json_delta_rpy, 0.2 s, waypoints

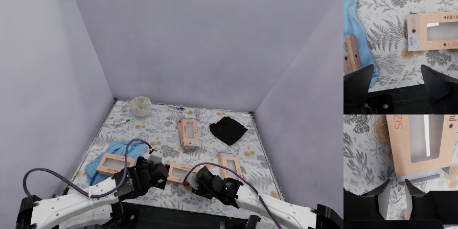R 156 -101 31, 26 32 -91, 96 -21 20, 26. L 166 151 129, 64 -10 -76, -17 -99 -2, 88. Camera -42 64 805, 66 4 -75, 10 -99 3

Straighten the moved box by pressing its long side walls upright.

{"right": {"position": {"x": 0.1, "y": 10.4, "z": 4.6}, "rotation": {"roll": 3.5, "pitch": -0.2, "yaw": -0.2}}, "left": {"position": {"x": 0.1, "y": 0.0, "z": 0.1}, "rotation": {"roll": 0.0, "pitch": -0.1, "yaw": 0.1}, "grip": 0.94}}
